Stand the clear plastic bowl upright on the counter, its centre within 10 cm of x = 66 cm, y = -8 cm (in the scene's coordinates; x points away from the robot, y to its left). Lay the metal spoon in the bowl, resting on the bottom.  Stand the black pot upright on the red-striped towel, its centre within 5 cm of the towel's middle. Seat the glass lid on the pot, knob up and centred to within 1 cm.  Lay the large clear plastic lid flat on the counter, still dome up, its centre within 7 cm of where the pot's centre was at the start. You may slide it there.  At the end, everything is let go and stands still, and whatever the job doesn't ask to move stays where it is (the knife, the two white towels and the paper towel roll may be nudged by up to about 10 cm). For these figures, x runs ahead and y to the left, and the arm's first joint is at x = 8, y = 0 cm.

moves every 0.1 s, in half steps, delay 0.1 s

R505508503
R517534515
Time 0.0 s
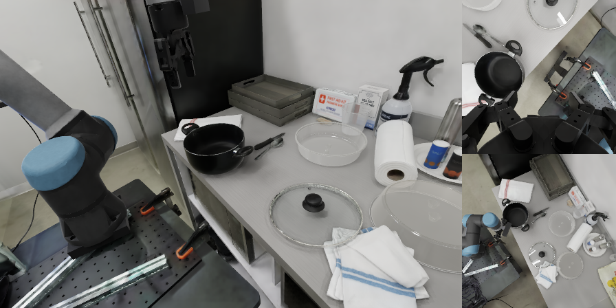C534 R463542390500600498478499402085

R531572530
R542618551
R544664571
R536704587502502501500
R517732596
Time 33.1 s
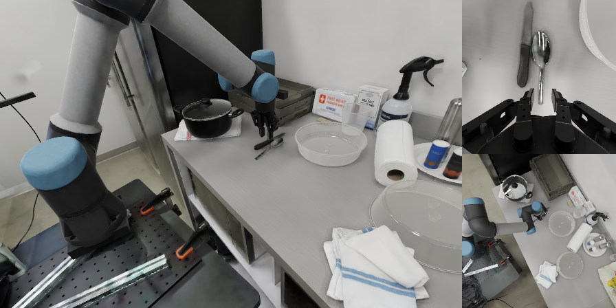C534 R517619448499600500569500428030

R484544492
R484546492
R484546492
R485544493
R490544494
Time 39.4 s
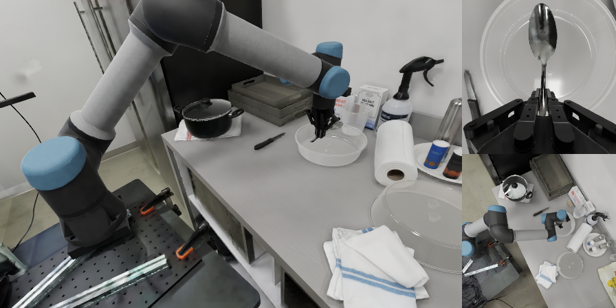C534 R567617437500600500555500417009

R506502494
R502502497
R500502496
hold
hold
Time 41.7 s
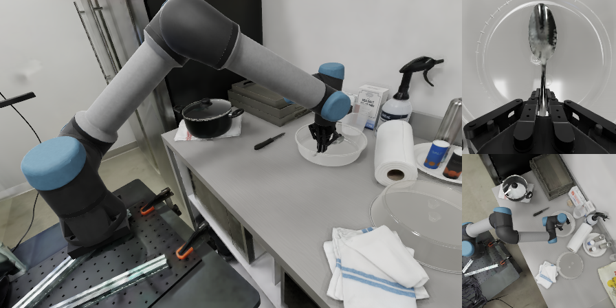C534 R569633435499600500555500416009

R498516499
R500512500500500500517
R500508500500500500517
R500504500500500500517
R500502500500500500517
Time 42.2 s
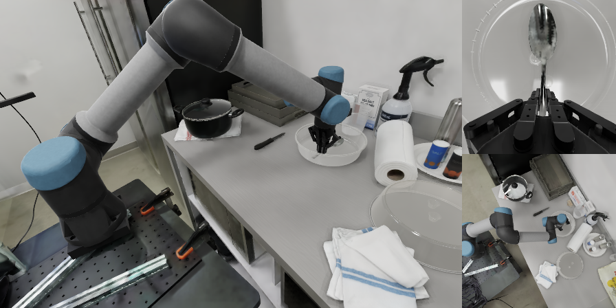C534 R569635435499600500555500416013

R500488500501500498508
R500476500
R500464500
R500458500
R500452500500500500540
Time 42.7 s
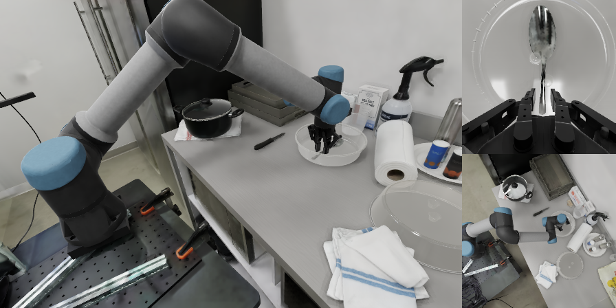C534 R569634435499600500555500416026

R500448500500500500540
R502444501500500500540
R503440502501500498540
R503438502501500498540
R503436502501500498530
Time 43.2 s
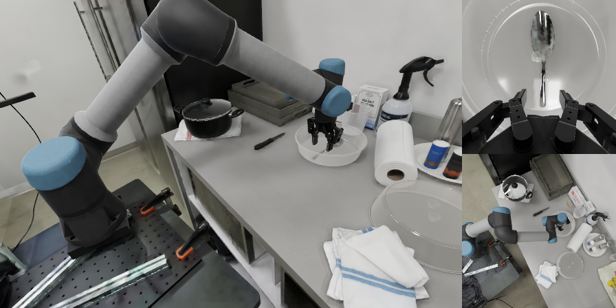C534 R568629435499600500555500416060

R503444502501500498519
R503442502501500498518
R505442503501500498506
R505438503
R505436503
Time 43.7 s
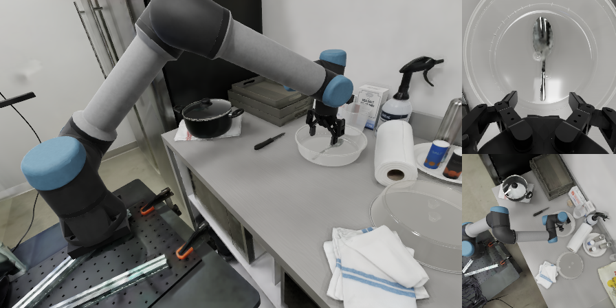C534 R568622435499600500555500416084

R505434503
R503434502
R503442502
R503454502
R503466502
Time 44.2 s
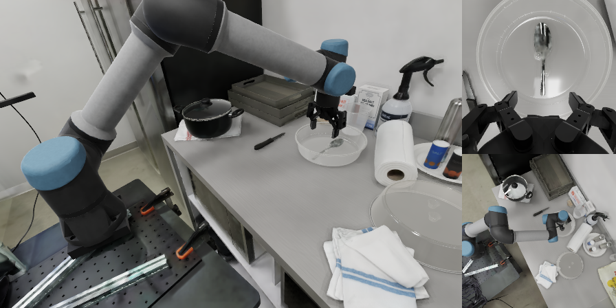C534 R568615435499600500555500416084

R503474502
R503480502
R503484502
R503488502
R502494501
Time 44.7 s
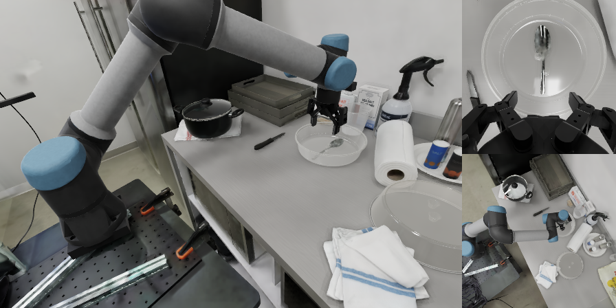C534 R569612435499600500555500416084

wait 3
R500504500
R500504500
R500504500
R500504500
R500504500
hold
hold
R514504492499504497500
R557504467500514493500
R619504427501528487500
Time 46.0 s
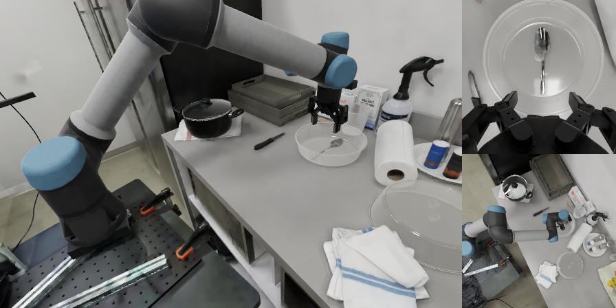C534 R570611435500600500554500416084

R687504372502544480500
R663504384501540482500
R705504334503552476500
R654504369501540482500
R691504314503554476500
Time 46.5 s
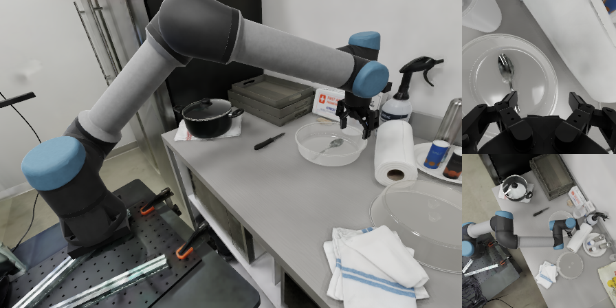C534 R593611420509600500538497407084

R645504352501542482500
R677504291503554476500
R633504333502542480500
R658504273504556474500
R617504321502542480500
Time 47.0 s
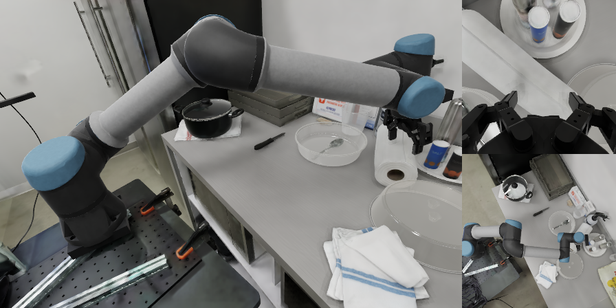C534 R618611394520598498513496401084

R632504269503554476500
R595504319502540480500
R600504280502548478500
R592504261501552475500
R570504306501542479500
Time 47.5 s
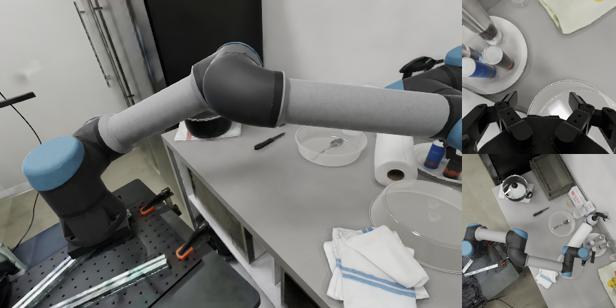C534 R636611364531595494488497401084

R559504314502540480500
R541504354502530485500
R527504397502522489500
R516504435501514494500
R507504465499508497500
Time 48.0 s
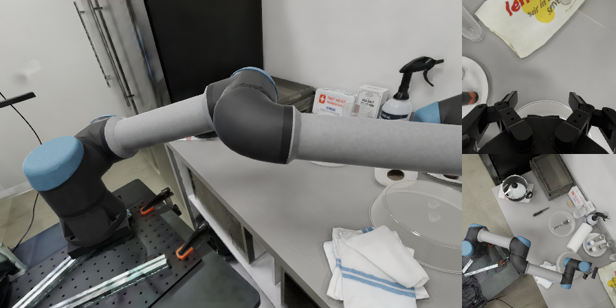C534 R644611338538592488470500405084

R501504482
R501504491
R499504495
R499504497
hold
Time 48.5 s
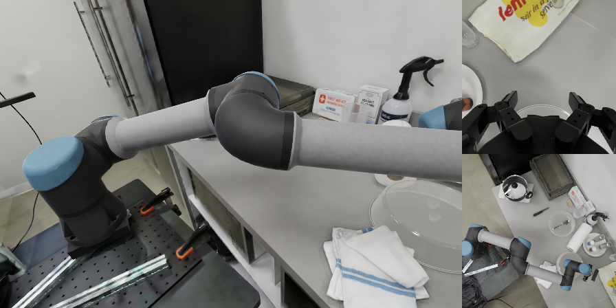C534 R645611335539591487467500405084

hold
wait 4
R499512502
R496522502
R496534502
R493544503
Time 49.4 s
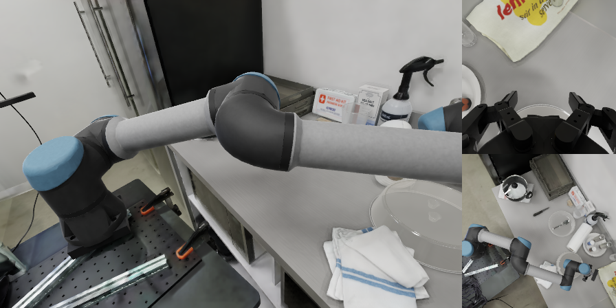C534 R645613335538591487467500406084

R493546503
R493550503
R493544503
R493546503
R492546505
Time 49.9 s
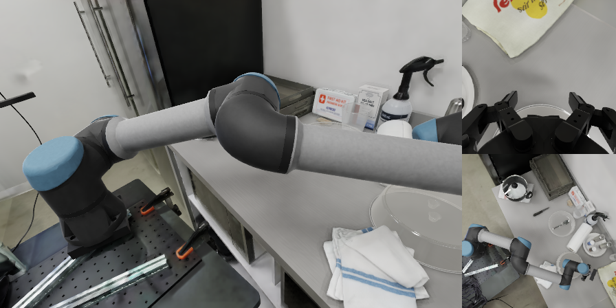C534 R644619335538591487467500406084

R492550505
R491552504
R491554504
R491554504
R492548505
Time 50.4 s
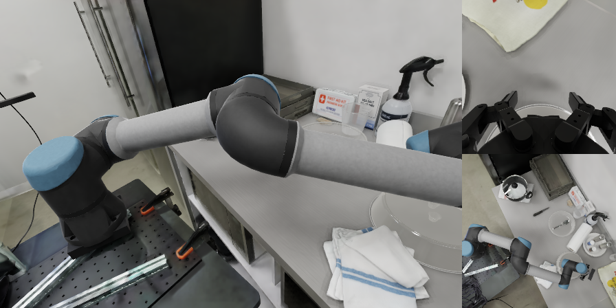C534 R643626335538591487467500406084

R484540507
R477534512
R471530513
R464516513500502500500
R460504516
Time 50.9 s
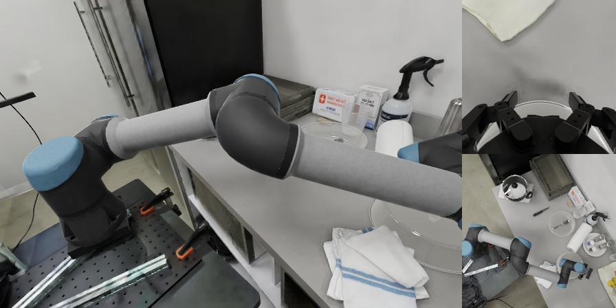C534 R640633336538592487467500406084

R458496515501504498500
R456490515499506497500
R453490516
R451490515
R451490515500506500500
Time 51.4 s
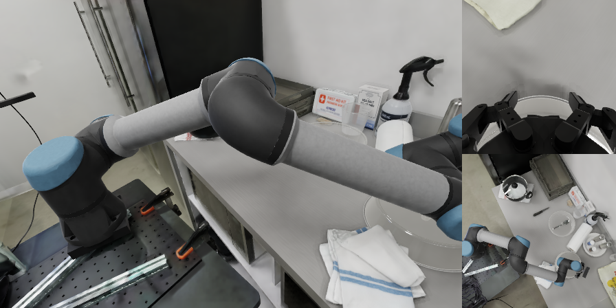C534 R634634337538592486465500406084

R451490515
R462490512
R464492513
R463492515500504500500
R457492516
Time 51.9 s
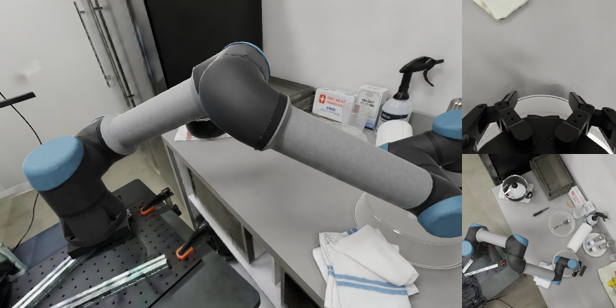C534 R627634339537592485463500407084

R455492517501506498500
R452492518
R452492518499506497500
R452492518
R452492518498504499500
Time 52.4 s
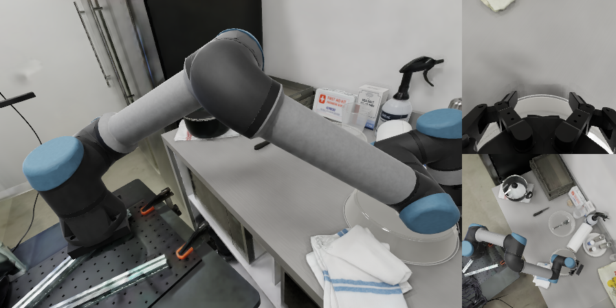C534 R621634341537592484460500408084

R463492515
R462492517500504500500
R462494517
R458494519
R455492520500504500500
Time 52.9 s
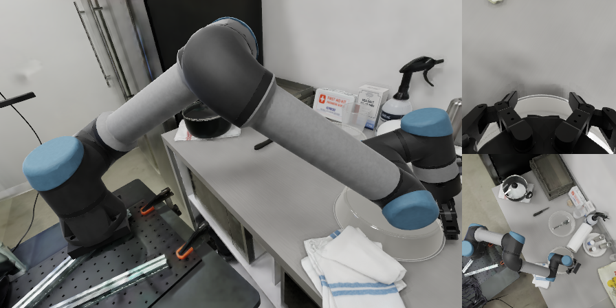C534 R615634343537591483458500409084

R453492520
R453492520500506500500
R453494520
R453492520
R462492517
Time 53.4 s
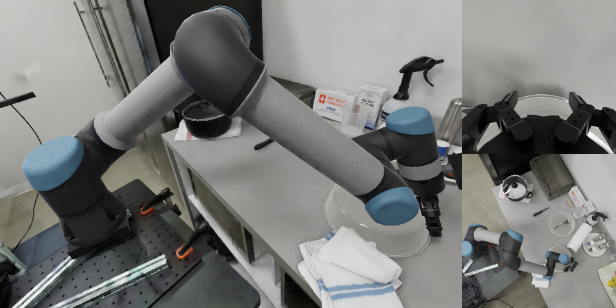C534 R608634345536592482456500410084

R462492517500504500500
R462492517
R458492519
R457492521501504498500
R454492522
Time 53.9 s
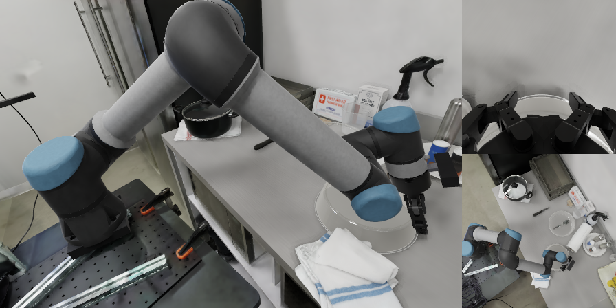C534 R602634347535592482455500411084

R454492522499504497500
R453492523
R453492523498504499500
R464492518
R463494519
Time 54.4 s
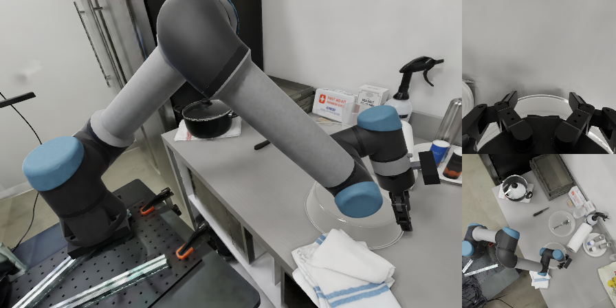C534 R595633350535591481453500412084

R463494519500504500500
R460494520
R456492523
R455492524501504498500
R453492523
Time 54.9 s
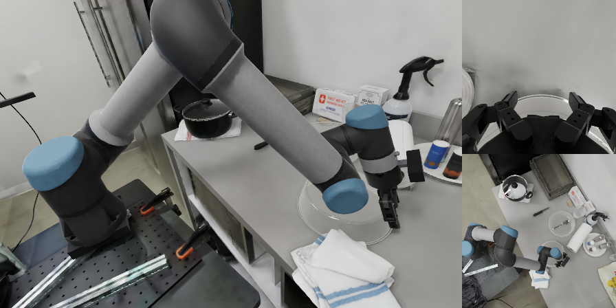C534 R590633353535592480451500413084

R453492523501504498500
R453492523
R463494519
R464494521500504500500
R464494521
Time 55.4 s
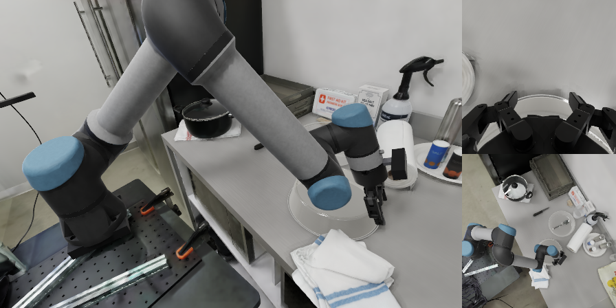C534 R583633356535592480450500414084

R461492523
R458492524500504500500
R455492524
R454492526500504500500
R454492526
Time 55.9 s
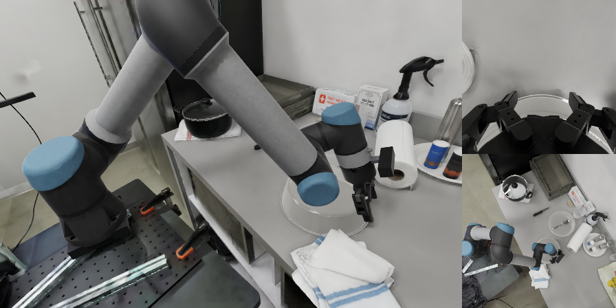C534 R577633358534592479448500415084

R454492526499504497500
R464492521
R464492521
R464492521501504498500
R462494524
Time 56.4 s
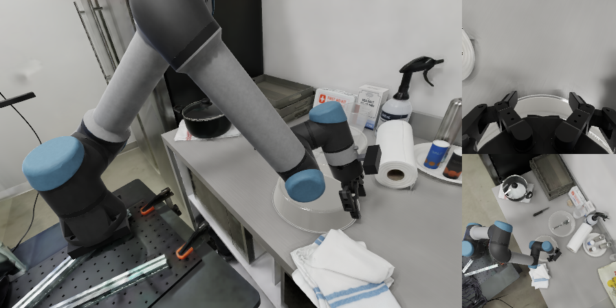C534 R571633362534592478446500416084

R459494525500504500500
R457494525
R456492527500504500500
R454492526
R454492526500504500500
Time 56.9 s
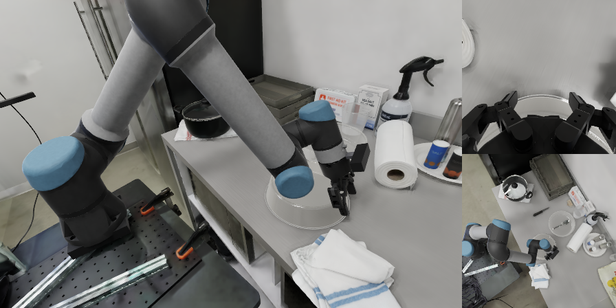C534 R565633365533592478444500417084

R464492521
R466492522
R465492523499504497500
R462492524
R458492526
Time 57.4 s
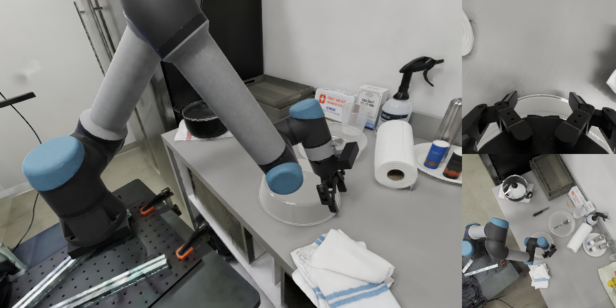C534 R560633368532592477443500418084

R457494528501504498500
R457494528
R457494528500504500500
R456492527
R465492523
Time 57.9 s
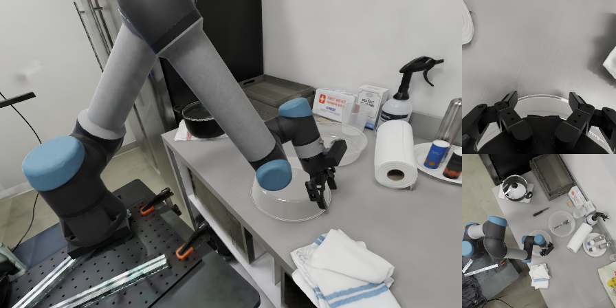C534 R554633372532592476441500419084

R465492523500504500500
R465494523
R461494526501504498500
R460494527
R457492528499504497500
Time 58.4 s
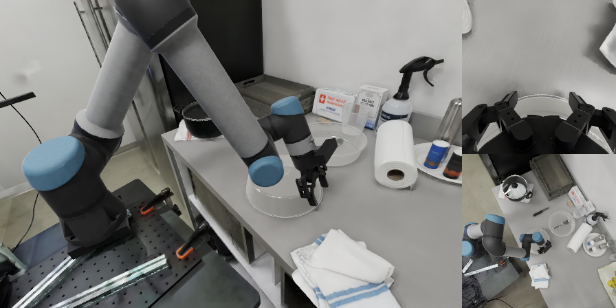C534 R548633375531592476440500420084

R457492528
R457492528499504497500
R456494530500504500500
R465494523
R465494523500504500500
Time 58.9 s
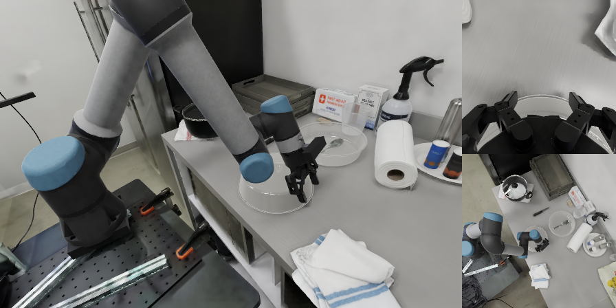C534 R542633379531592475438500421084

R465494523
R463494527501504498500
R460494527
R459494529501504498500
R456492530
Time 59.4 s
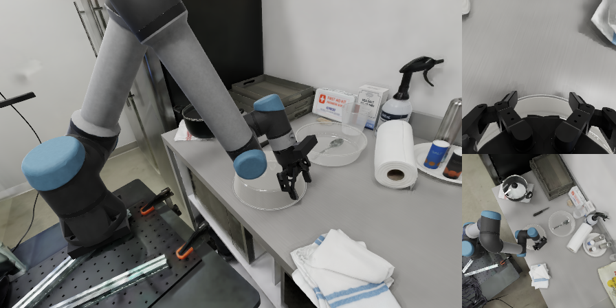C534 R537633382531592474436500423084

R456492530500504500500
R456492530498506499500
R467494524
R467494524
R467494524
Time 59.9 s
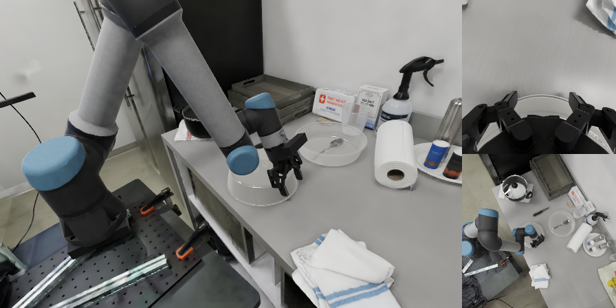C534 R531633386530592473435499424084

R463494527501504498500
R462494528
R459494529501504498500
R458494531501504498500
R458494531500504500500
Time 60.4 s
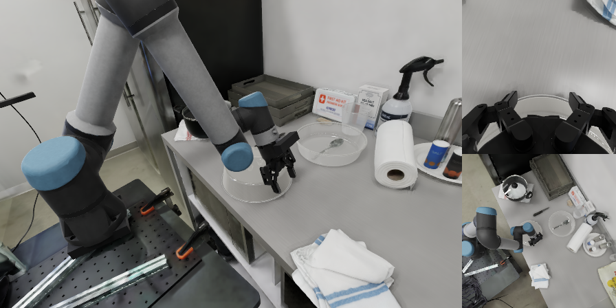C534 R526633390530591473433500426084

R458494531500506500500
R467494524
R467494524
R466494526
R465494528501504498500
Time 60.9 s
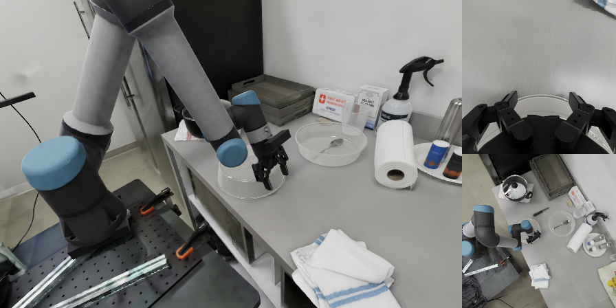C534 R520633394529592472431499428084

R461494530
R460494532501506498500
R460494532
R460494532500506500500
R460494532
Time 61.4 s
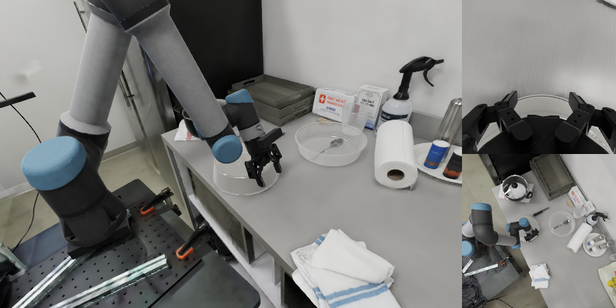C534 R515633398528592471429500429084

R467494524
R467494524500504500500
R467494527
R465494528501506498500
R463494531
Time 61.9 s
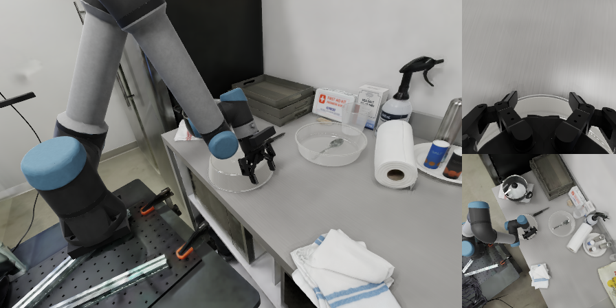C534 R510633402527592471428499431084

R462494533501506498500
R462494533
R459494534500506500500
R459494534
R468494525
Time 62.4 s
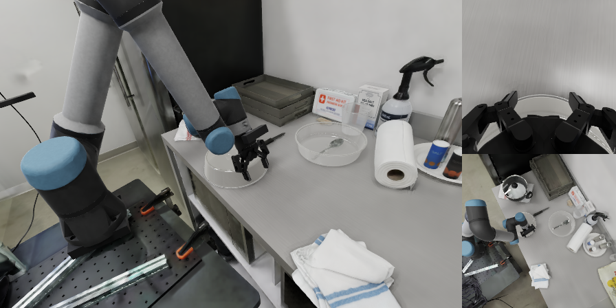C534 R505633407527592470426500433084

R468494525498504499500
R469494528499504497500
R468494530501506498500
R464494532
R463494534500506500500
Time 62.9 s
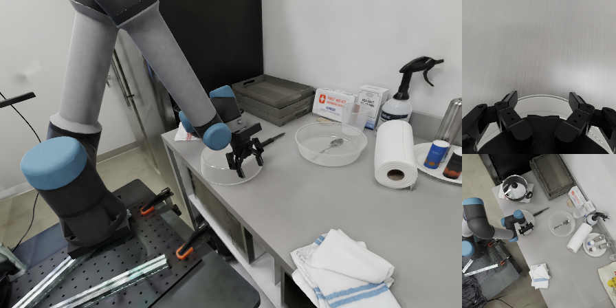C534 R500633411526591469424500435084

R460494535
R462494536500506500500
R462494536
R471494529
R481482519
